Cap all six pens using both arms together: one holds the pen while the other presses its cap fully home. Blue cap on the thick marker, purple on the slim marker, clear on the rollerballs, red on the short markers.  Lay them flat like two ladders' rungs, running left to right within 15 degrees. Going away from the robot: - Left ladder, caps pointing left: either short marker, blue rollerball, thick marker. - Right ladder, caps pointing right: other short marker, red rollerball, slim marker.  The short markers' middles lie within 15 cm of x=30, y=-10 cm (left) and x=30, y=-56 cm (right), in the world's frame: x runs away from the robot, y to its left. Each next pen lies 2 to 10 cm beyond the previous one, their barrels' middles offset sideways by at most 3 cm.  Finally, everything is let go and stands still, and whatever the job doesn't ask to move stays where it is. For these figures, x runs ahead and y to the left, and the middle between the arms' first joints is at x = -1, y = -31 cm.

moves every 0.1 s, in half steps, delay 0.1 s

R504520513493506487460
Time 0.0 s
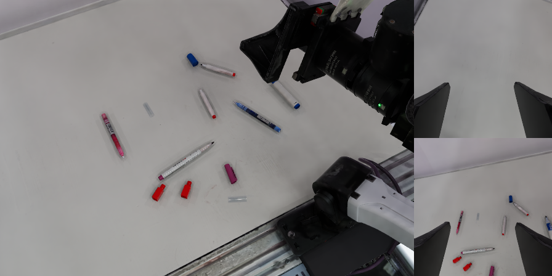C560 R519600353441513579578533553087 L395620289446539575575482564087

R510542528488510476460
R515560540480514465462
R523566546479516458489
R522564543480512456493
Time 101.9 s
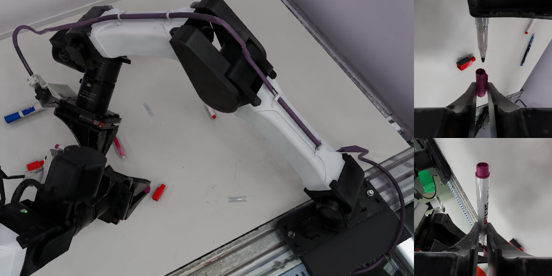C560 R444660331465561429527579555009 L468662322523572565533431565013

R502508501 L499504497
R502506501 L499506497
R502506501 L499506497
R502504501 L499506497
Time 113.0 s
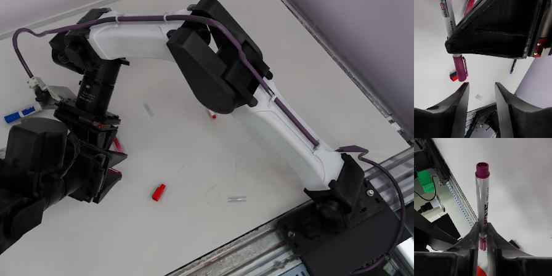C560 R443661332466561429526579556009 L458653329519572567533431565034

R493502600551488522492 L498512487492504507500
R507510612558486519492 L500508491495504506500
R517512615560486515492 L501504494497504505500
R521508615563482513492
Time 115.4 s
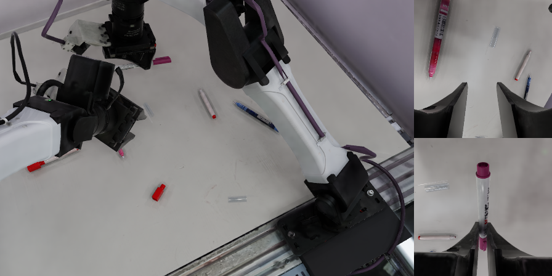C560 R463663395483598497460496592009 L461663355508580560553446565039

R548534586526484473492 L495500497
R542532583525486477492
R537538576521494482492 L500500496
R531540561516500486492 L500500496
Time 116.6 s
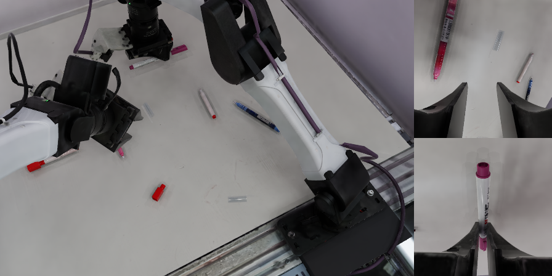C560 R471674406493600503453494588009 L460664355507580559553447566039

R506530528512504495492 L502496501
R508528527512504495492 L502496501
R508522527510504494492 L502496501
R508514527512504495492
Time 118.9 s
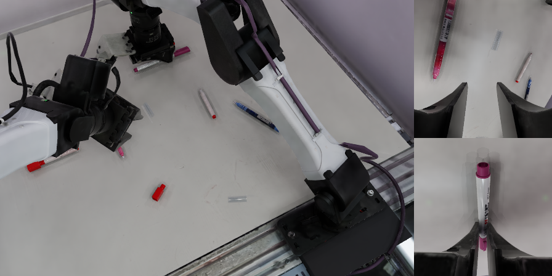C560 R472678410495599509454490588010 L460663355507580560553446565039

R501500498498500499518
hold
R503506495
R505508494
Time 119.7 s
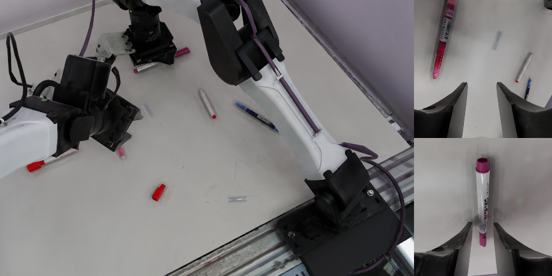C560 R472676410496600508454491588028 L460663355507580560553446565039

R519416485499512502500
R542426463494522499500
R546452459490522497500
R555442454495530502505
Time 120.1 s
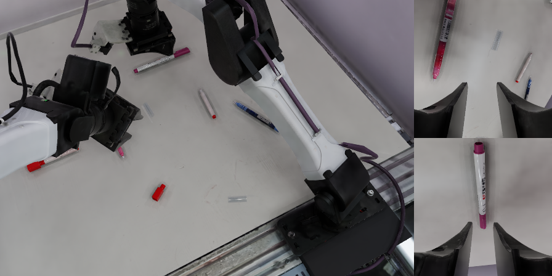C560 R475670407499600505459495591028 L460663355507580560553446565039

R559434456501538507505
R550440465503534508500
R547446470507538513500
R544458471509542514500
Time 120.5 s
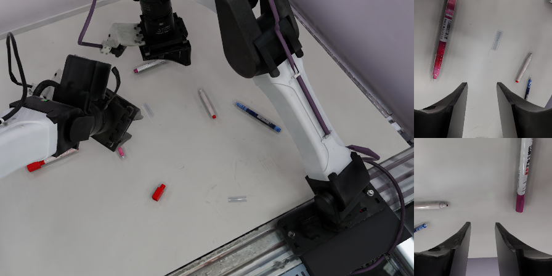C560 R484665400502600503474498596032 L460663355507580560553446565039

R541474469505536512500
R544472467505540512500 L503500520495506513500
R544472469509544514500 L506500539493512526500
R535476471507536513500 L506500541493512526500
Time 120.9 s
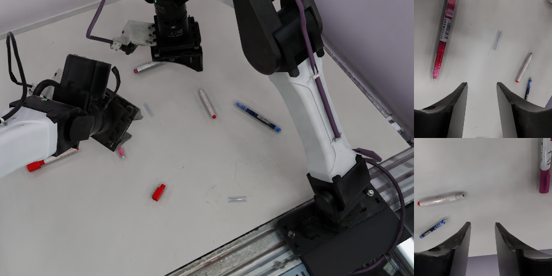C560 R493665394503600501492500600032 L460661357506580560555447565039

R542476468507540513500 L501514546489514535500
R541480469509542514500 L499532533480518543500
R535486471505534512500 L498532526480514539500
R542488468506538510500 L499532529478518543500
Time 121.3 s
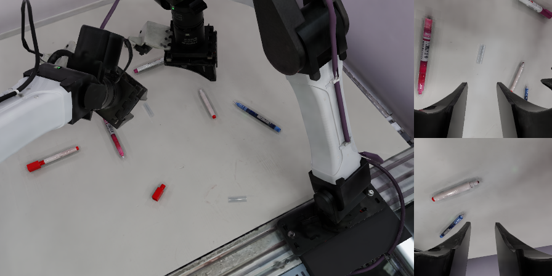C560 R502665387505600499510501599032 L462660368500581559565455562039

R542492468507542513500 L494536524474518545500
R556500453506550510500 L496536538473522551500
R559500452504554509500 L496546538472524553500
R534494473508540511500 L488550510472518544500
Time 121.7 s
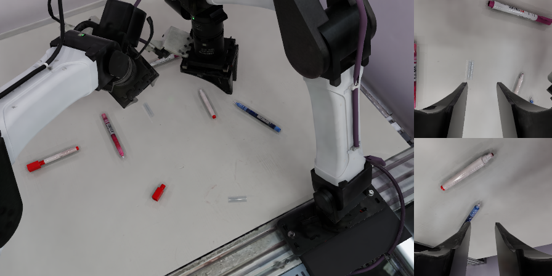C560 R511667380505600497530501595032 L464661377491583555575469558039

R527500478508536511500 L484558492471518543500
R523504478508534511500 L480558483470516541500
R527508474506532510500 L483550493476516537500
R521500482506528510500 L487548491479514532500
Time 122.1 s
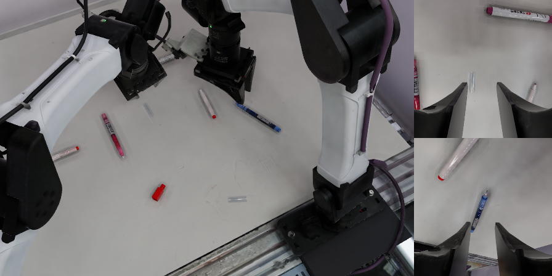C560 R517669375505600497546501589032 L464665381483585550583485554039

R512500490507522508500 L485544476480510526500
R505502494507520508500 L485530476483506520500
R506506492507518508500 L488518480488504514500
R509506491505516507500 L490514488492502511500
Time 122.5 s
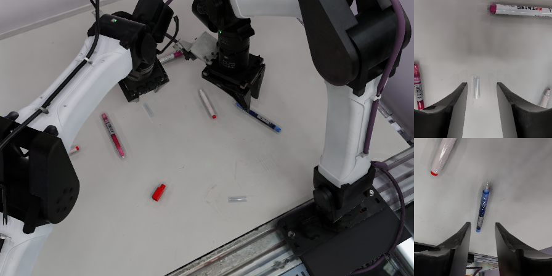C560 R519671373505600496554500584032 L463668380479586546585493552039

R508504493507514508500 L491520486492502511500
R506502497507514508500 L491520486492502511500
R505502494507514508500 L494518490493502510500
R504498497507510508500 L497514492495502506500
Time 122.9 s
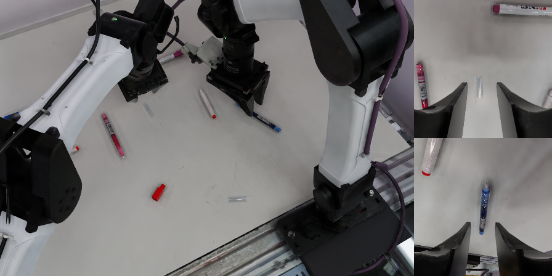C560 R521673372505600496560500580032 L462670378476587543586498552039

R501496498507508508500 L499508497
R497492501507504508500 L498500499
R495490502507502508500
R497490501507502508500
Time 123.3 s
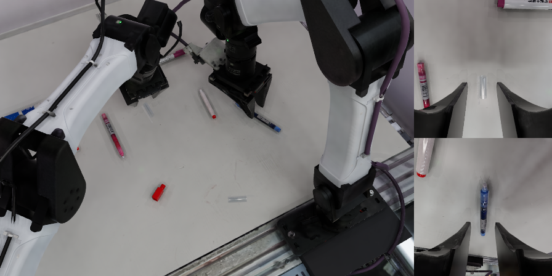C560 R521674371505600496561500579032 L462671377475587542586500551039

R497490501507502508500
R497490501505502507500
R496494503504502505500
hold
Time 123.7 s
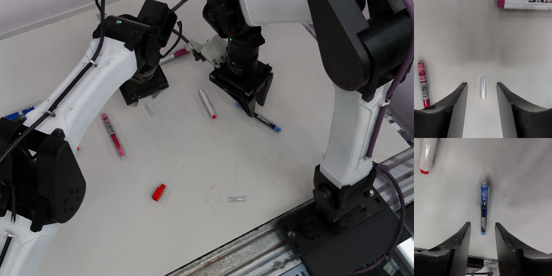C560 R521672372501600499562500578032 L462671377475587542586500551039

R500504500
hold
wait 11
R500512500 L503510499
R500522500 L504518497
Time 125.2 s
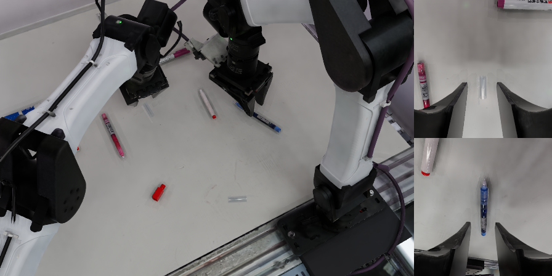C560 R521672372501600500563500578032 L462671378475587543586500551039

R500530500498502499500 L502526496
R500532500 L502516496
R499532502 L504502502
R499526502 L505496503505498498500
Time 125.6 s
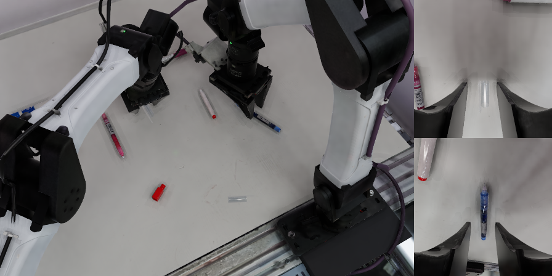C560 R521675372501600499563500578032 L462677377475588541586501551039

R501524503 L504496502
R502522501 L503498499
R502520501 L502500496
R500518500 L502502496
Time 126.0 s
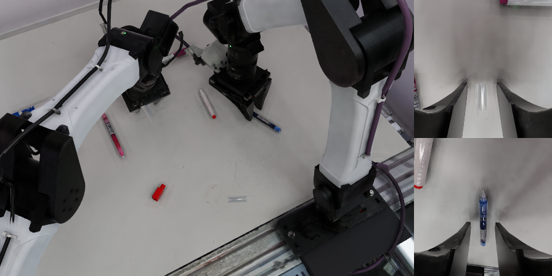C560 R521677372501600500563500578032 L462677378475587542586500551039

R501518498 L502504496
R501516498 L501504494
R502514496 L501504494
R501512498 L500504491
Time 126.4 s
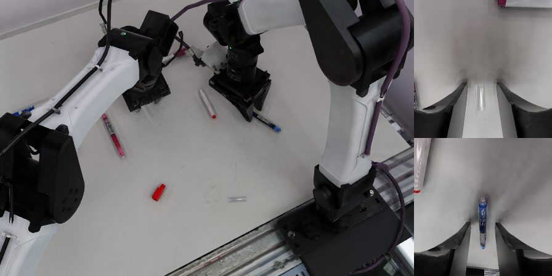C560 R521678372501600500563500578032 L462677378475587543586499551039

R501510498 L500504491
R502510496 L500504491
R502508496 L499504493
R501506498 L499504493
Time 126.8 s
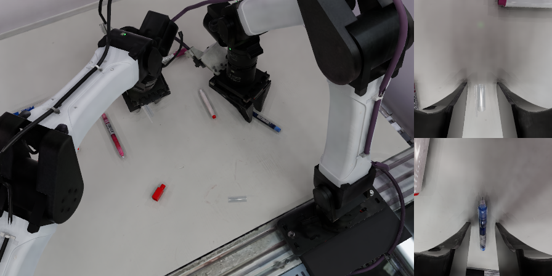C560 R521679372501600499563500578032 L462677378476587543586499551039

L499504493
R501504498 L499504493
R501504498 L499504493
L499504493
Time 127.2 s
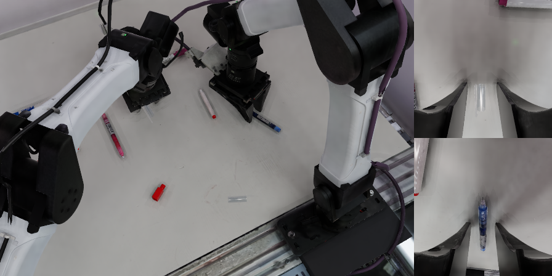C560 R521679372501600499563500578032 L462677378475586544585499552039

L499504493
L499504493
L499504493
R501504498 L499504493
